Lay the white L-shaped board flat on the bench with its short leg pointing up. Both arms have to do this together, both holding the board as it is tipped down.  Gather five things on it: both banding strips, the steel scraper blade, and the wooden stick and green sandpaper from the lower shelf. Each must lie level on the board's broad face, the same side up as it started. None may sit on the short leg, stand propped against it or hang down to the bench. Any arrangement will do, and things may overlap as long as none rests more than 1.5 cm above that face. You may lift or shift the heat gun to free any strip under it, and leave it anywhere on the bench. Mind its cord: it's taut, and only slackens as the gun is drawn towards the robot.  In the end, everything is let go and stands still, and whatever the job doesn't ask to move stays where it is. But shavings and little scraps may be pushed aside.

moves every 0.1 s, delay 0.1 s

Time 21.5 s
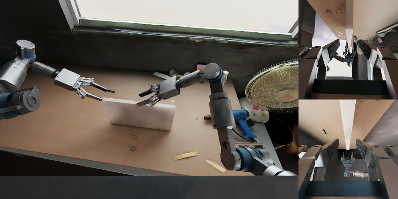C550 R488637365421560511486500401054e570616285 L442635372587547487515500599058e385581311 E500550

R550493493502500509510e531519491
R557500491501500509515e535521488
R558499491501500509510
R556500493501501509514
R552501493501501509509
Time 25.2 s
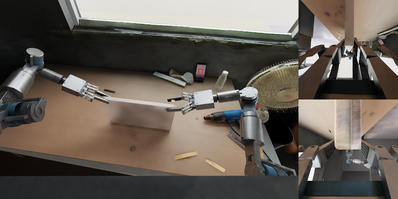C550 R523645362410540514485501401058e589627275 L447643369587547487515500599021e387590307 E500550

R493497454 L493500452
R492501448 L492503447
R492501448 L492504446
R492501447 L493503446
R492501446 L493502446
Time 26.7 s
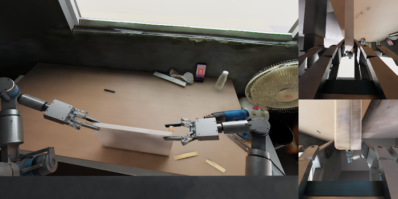C550 R518649328409540513485500401058e583636245 L442647335588546487515501599021e391623279 E500550

R507499543 L505499543
R507499543 L505499542
R506499541 L505499541
R506499539 L505500540
R503499521503500499490 L502500522504500499490
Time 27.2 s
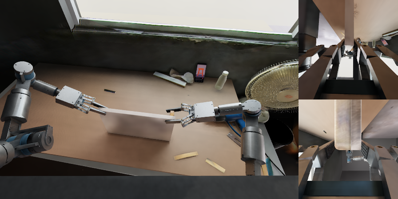C550 R521649350409540513485500401058e587632263 L445647357588546487515501599021e389611293 E500550

R500500503507500499490 L500500504507500499490
R498501483510500499490 L497503483510500499490
R496501471514500498490 L496505470514500498490
R495503466515500498490 L495507465516500498490
R495503466515500498490 L495508465515500498490
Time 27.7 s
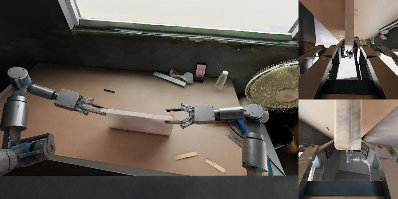C550 R520649346410539521486519403058e586634255 L444647352589545496514481597021e390618286 E500550

R495506465515500498490 L495511465515500498490
R494507466515500498490 L495511466516500498490
R495510467515500498490 L496513467516500497490
R495512467515500498490 L496515468515500497490
R495513467515500498490 L496517469515500498490
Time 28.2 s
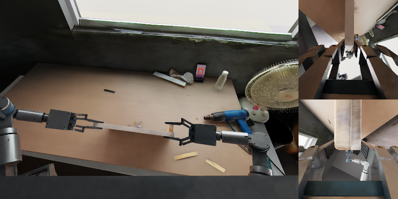C550 R518652329412535532487548413058e582636227 L442652335591541509513453587021e395632262 E500550

R496515468515501498490 L496518470515500498490
R496517469515501498490 L496519471515500498490
R496519470514500498490 L496521472515499497490
R496519473514500499490 L496522474515499497490
R496521474515500499490 L496523477515499498490
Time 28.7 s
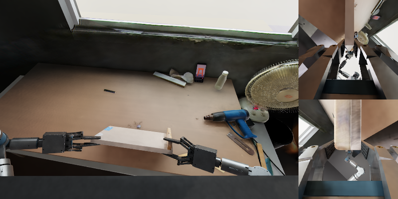C550 R516660313414528542490572431058e578629201 L440662320593532520510428569021e399637240 E500550

R496522476514500499490 L497525479514500497490
R497523478514501499490 L497526480514500497490
R497524479514501499490e503492484 L498526482515499497490
R497525481514500498490e506496490 L498527483514499497490
R498527483514500498490 L498528486514500497490
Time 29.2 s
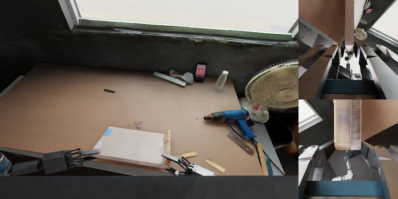C550 R514672302414518549494590456058e576623190 L438675309594521528507411544021e401637228 E500550

R498528485514501499490 L498528488515500497490
R498528487514501499490 L498529489514499497490
R499529488514500499490 L498529492514499497490
R499527491513500499490 L499527495513500497490
R499525494511500500490 L499524496512500497490
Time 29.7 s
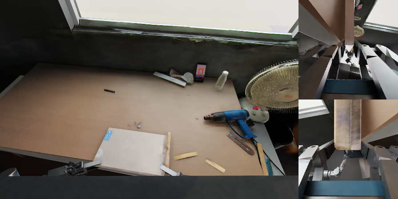C550 R513687294415507553498599484058e577626194 L438691303594508532502401516021e394636231 E500550

R500520496509500500490 L498519499509500498490
R500516497506500500490 L499515500507500498490
R500509499503500500514 L499507502503500499514
R500503500500500501512 L498500503500500499512e494497509
R500500497499500501525 L499499498500500499525
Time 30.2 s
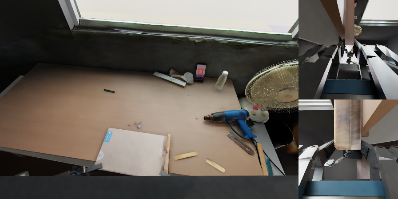C550 R513695292415500553499600498062e579630203 L437699303594501533500400502026e382633246 E500550

R499499495500500500517 L498499495500500500516e505503491
R498499486500500500512 L498499485500500500512e510506478
R497499476500500500505 L498499475
R497493478 L498493477
R497488483 L498488483
